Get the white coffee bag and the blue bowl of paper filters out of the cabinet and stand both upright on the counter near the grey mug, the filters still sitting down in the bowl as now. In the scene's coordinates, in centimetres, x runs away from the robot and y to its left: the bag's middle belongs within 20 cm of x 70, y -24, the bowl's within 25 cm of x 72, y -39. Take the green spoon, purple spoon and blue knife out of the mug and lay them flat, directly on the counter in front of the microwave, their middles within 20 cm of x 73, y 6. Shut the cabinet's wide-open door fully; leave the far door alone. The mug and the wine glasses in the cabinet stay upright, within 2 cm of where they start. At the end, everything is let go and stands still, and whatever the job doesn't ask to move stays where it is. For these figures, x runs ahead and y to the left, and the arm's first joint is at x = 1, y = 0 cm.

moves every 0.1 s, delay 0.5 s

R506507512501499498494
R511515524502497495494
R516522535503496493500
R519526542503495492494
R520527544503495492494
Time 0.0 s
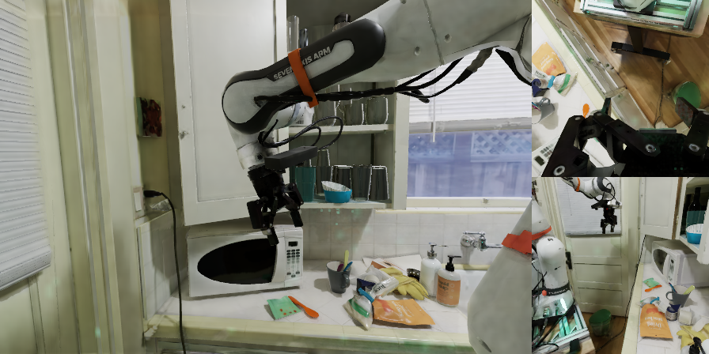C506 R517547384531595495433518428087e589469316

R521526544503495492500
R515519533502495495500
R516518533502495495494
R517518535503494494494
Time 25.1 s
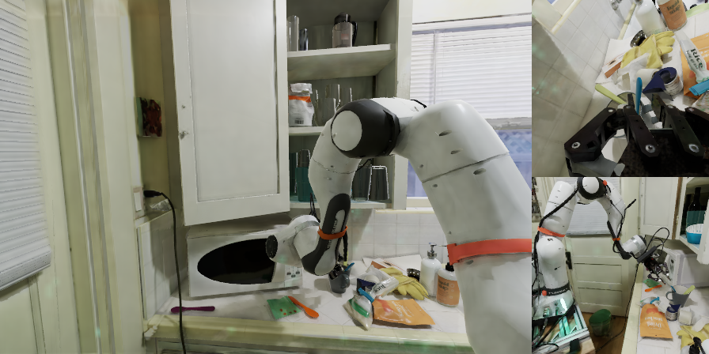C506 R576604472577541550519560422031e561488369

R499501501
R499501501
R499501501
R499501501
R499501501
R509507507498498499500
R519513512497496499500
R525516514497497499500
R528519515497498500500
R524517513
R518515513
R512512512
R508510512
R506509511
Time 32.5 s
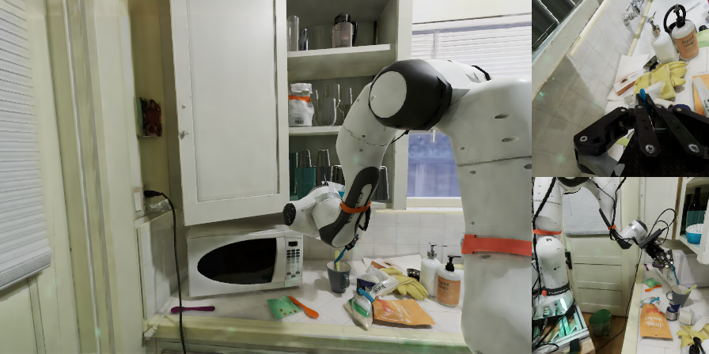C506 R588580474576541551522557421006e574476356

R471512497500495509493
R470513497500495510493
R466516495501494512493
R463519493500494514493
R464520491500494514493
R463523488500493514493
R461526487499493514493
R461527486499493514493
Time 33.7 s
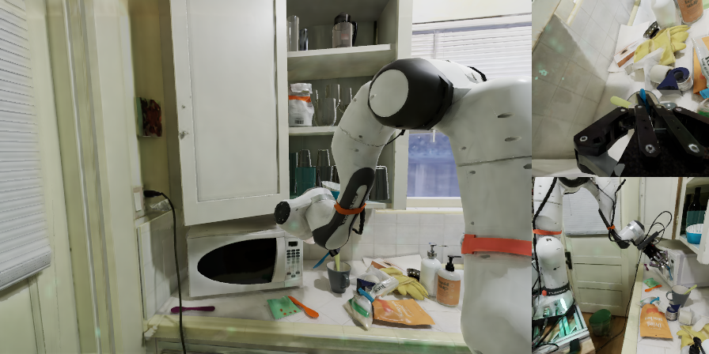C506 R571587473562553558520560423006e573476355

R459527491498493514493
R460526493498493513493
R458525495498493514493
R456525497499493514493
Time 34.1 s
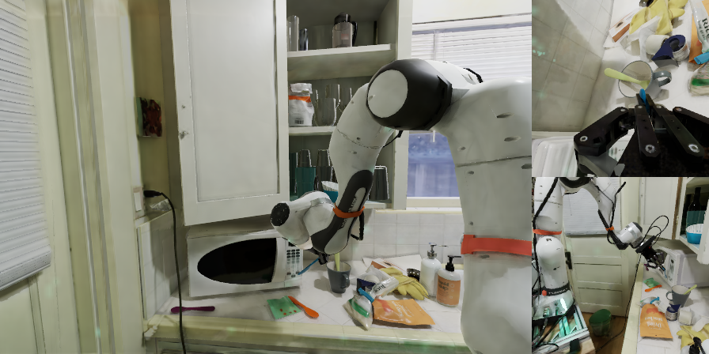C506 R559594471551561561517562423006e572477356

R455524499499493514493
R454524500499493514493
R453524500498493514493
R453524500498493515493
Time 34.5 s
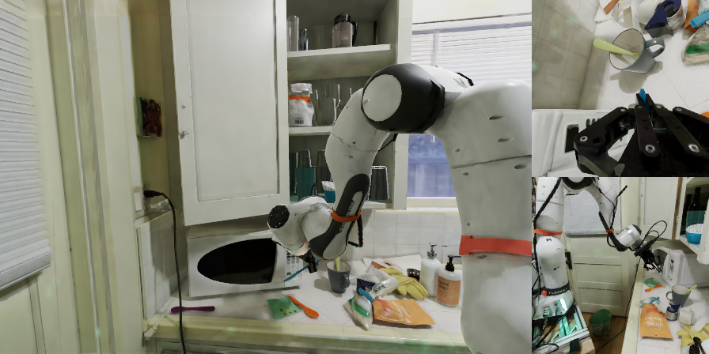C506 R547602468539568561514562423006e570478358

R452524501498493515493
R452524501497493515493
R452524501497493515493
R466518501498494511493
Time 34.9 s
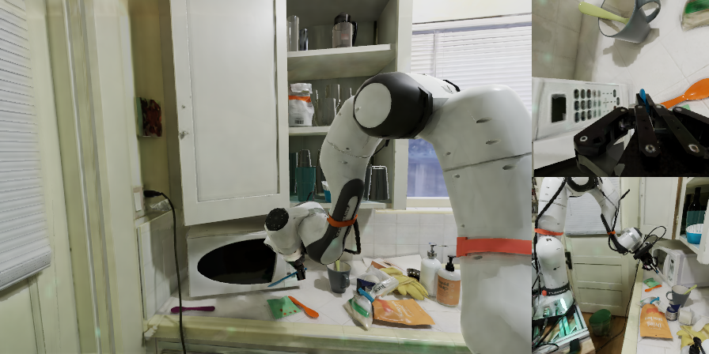C506 R535608467526574562510562422006e568480361

R466517502497494511493
R462517501497494513493
R455518501496494515493
R452520503496494516493
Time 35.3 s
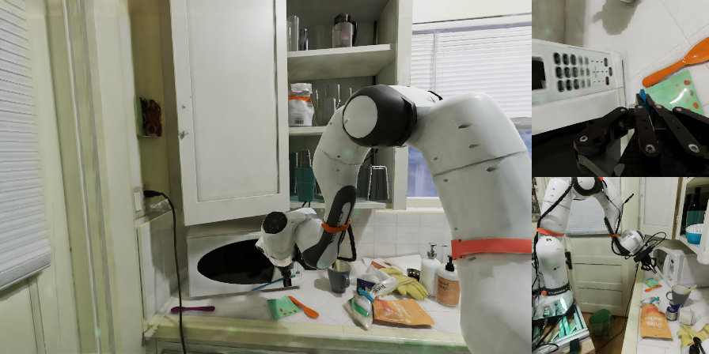C506 R521615467512579561505560421006e564484365

R450522504495494516493
R454521505495494514493
R457520508496494514493
R461517509497495513493
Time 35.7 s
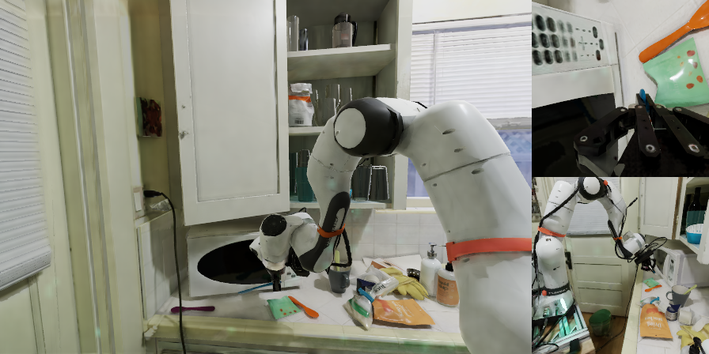C506 R510619467500581559502559419006e562488370

R466515509498495512493
R477517507498496509493
R486519505498497505493
R493519502499498503493
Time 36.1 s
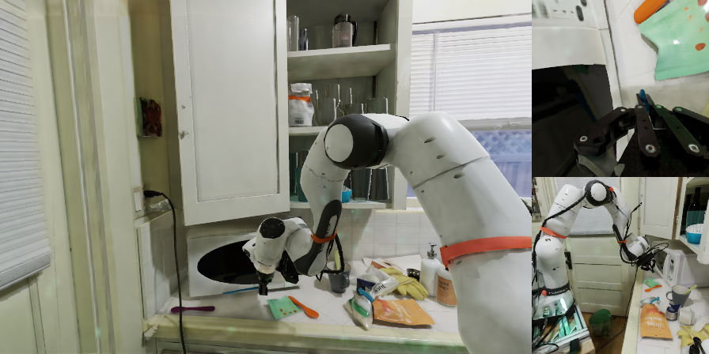C506 R497624468486582555497555417006e559495376

R495514499499497502493
R496512498499497502493
R496510498499497502493
R497510498499497502493
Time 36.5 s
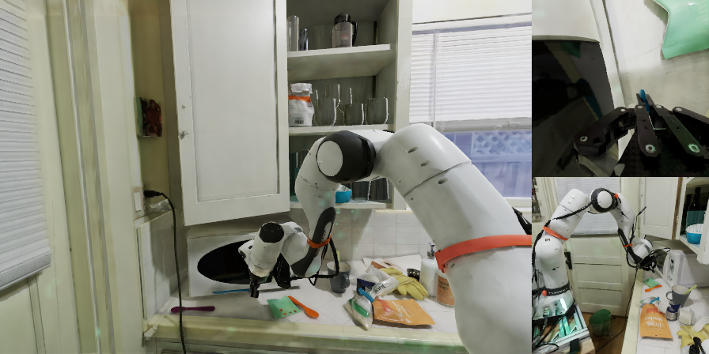C506 R489628471477581553494554416006e556501381

R498509497498497502493
R498510497498498501493
R498510496498498501493
R497509495499497501493
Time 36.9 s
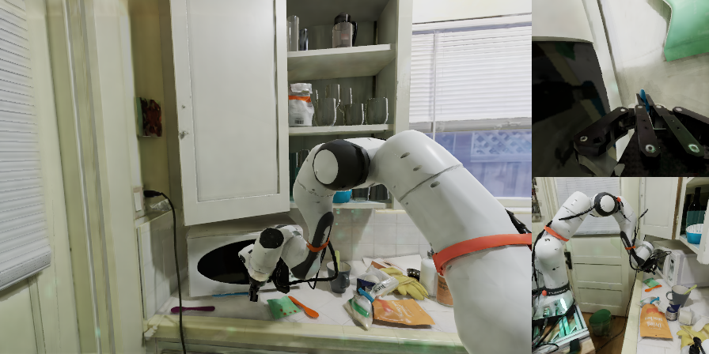C506 R488632473476581553494554416006e555505384

R498507495499497501493
R498505495499497501524
R499503495499498501524
R499502495499498501523
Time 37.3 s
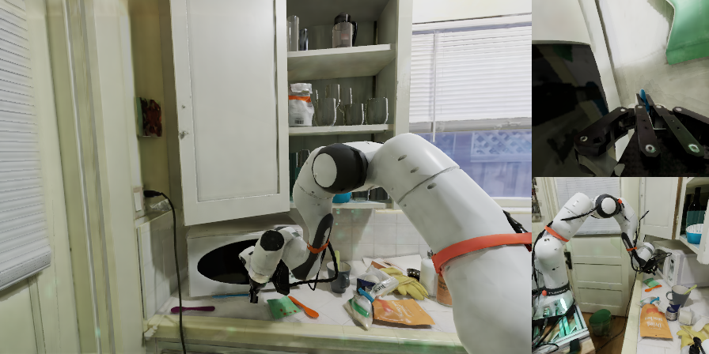C506 R488634474476581553493554416006e555507385

R499502494499498501514
R499502495498498501505
R499502496
R500501498
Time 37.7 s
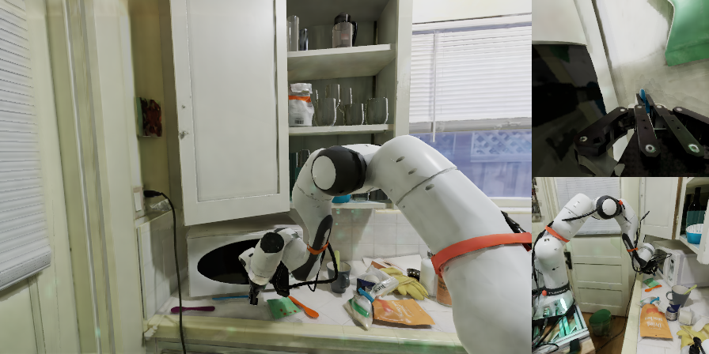C506 R487635474476581553493554416012e555508386

hold
hold
hold
hold
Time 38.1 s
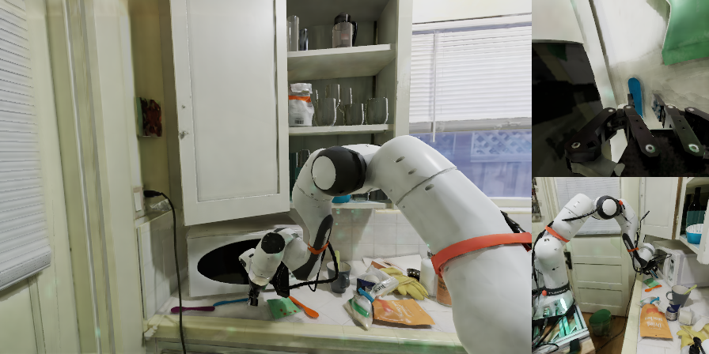C506 R487636473474581552494553415030e555508386

hold
hold
hold
hold
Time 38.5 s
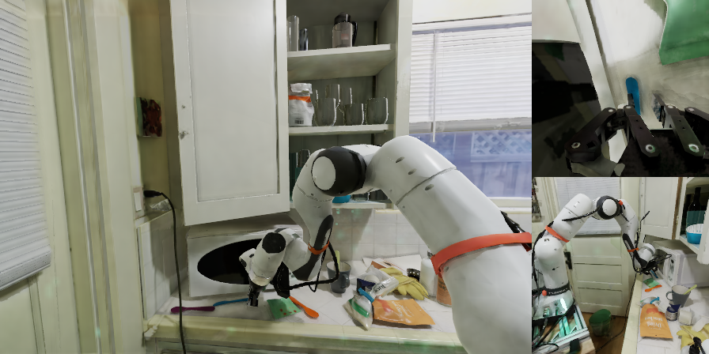C506 R487636472473581552494552415030e555508386

hold
hold
hold
hold
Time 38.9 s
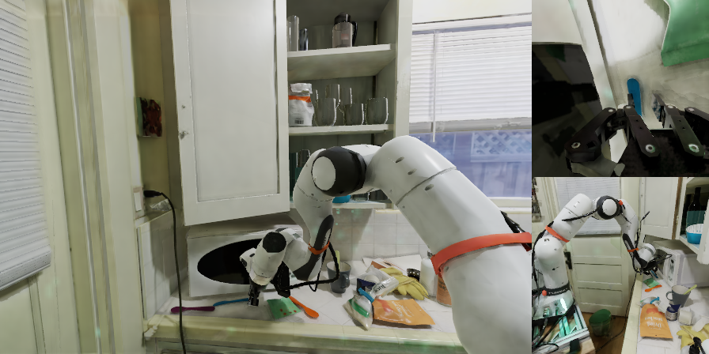C506 R487636472474582552494552415030e555508386

hold
hold
R508488499502498498500
R515476499504496496500
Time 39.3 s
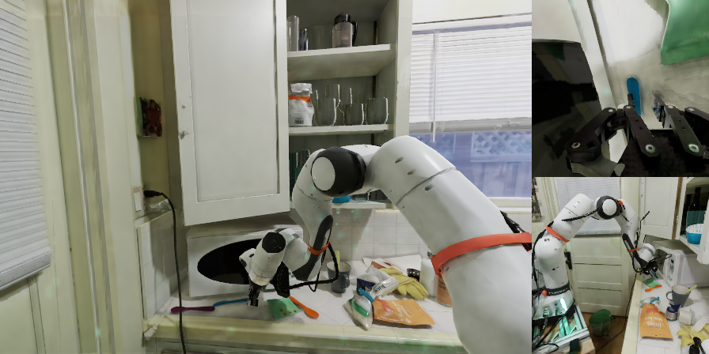C506 R487636472474582552495552415030e555508386

R528463498506493491500
R540453495508490488500
R548454492508489485500
R552460489508489484500
R548469488507490485500
R549476489507490484500
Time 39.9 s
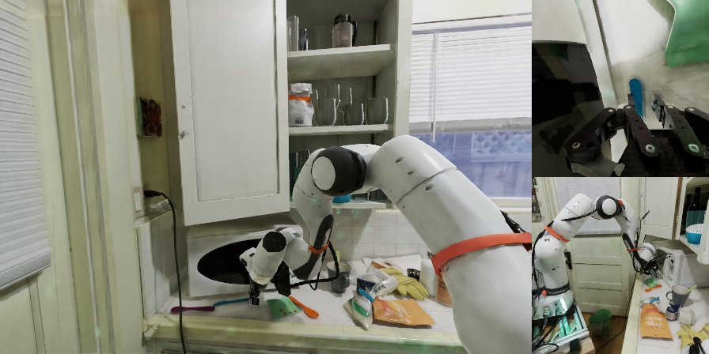C506 R488634473474581552497554416030e555507385

R551480492507490482500
R545484493507492484500
R546484496508492482500
R547484497509491481500
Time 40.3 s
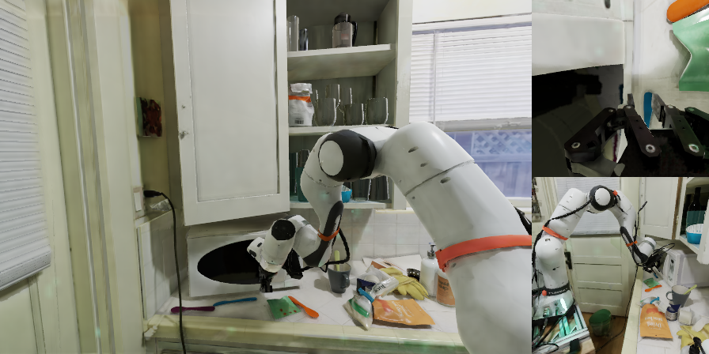C506 R500624475479580556513560421030e558499380

R541484498508492483500
R543483499508492483505
R546482501508491481505
R540484500507492483500
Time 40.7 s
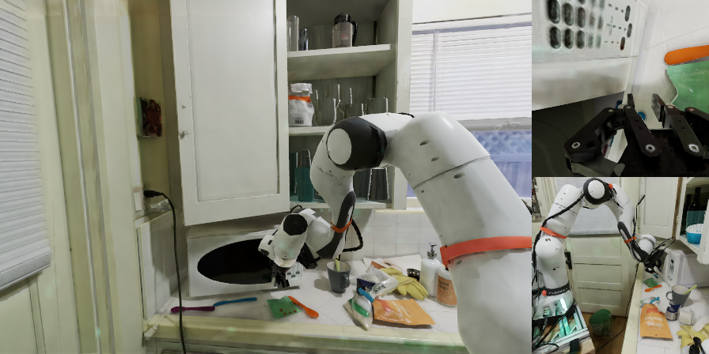C506 R513620475484580559530560426030e562493376

R542483501507492482500
R543482502508491481500
R537484501507493484500
R539483503507492483500
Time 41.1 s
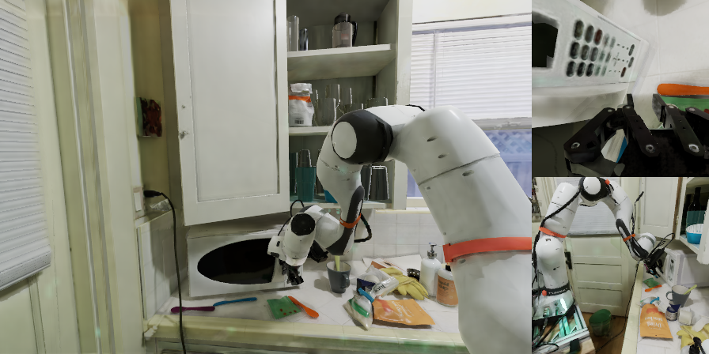C506 R524618476492578562546558433034e564490374

R541481506507492481500
R535483504507493483500
R537482506507492482500
R539481508507491480500
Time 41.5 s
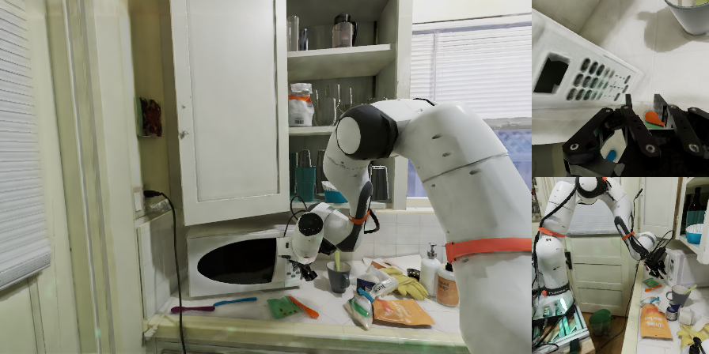C506 R536615479499575566561552441036e566488372

R532483507506493483500
R534482509506493482500
R536482511506492480500
R529484509506493484500
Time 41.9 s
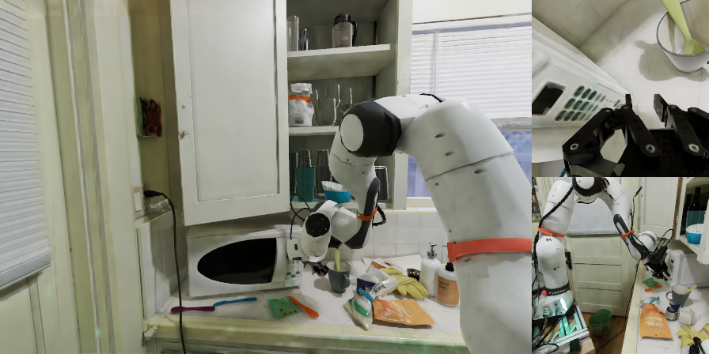C506 R547613482506572569573544448036e567486370

R530486509505494483504
R529487510505494483500
R528488510505494483500
R520491506504495488500
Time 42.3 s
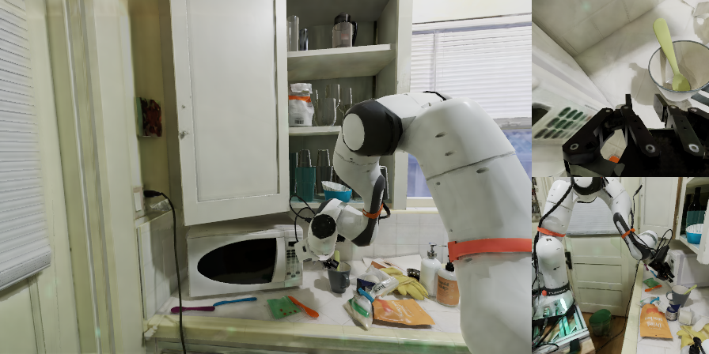C506 R557610486513567573584532455036e568486370

R517494505503496489500
R514495505503496490500
R514496506503497490500
R512496505503497491500
